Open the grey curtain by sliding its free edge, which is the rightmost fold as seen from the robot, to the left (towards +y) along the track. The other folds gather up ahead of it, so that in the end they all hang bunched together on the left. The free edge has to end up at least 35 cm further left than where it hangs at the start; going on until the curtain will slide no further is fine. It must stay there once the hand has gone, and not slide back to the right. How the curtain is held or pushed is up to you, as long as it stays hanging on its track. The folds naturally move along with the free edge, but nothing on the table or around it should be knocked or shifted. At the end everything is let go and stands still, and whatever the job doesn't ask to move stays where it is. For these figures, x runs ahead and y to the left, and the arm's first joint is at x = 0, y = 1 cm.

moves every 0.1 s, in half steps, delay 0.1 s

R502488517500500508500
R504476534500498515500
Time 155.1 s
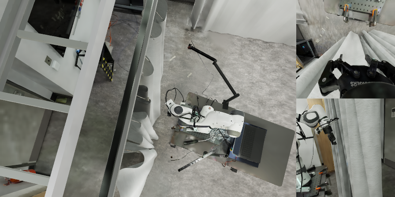C577 R547999345485596522482520404087e671917298

R507454568501498529500
R515436597502496540500
R520424617504494549500
R525420622506494551500
R523420619506494551500
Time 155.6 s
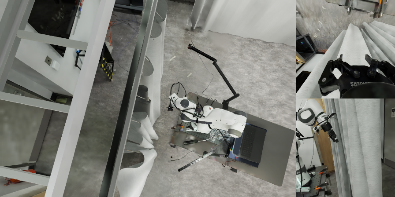C577 R546994361464591520479513403087e677922298

R518422614506494551500
R513424613506494551500
R508424614506494549500
R500424612506494549500
R493422610504494549500
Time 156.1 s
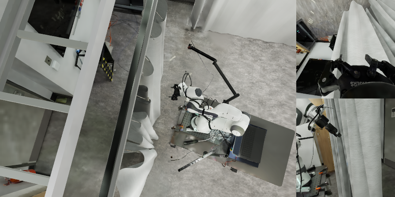C577 R549980383437574521477508403087e686928302

R477418608504492550500
R468416609502492550500
R459428597501492544500
R458442582501494535500
R460456566501494527500
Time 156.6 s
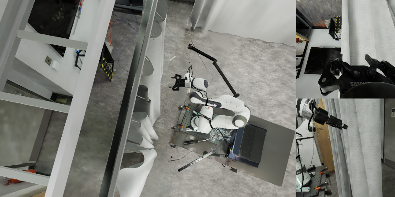C577 R545966401417552520478502402087e690931317

R468464554503496521500
R474472545502498517500
R478476538503498513500
R479482532503498511500
R480484528503498511500
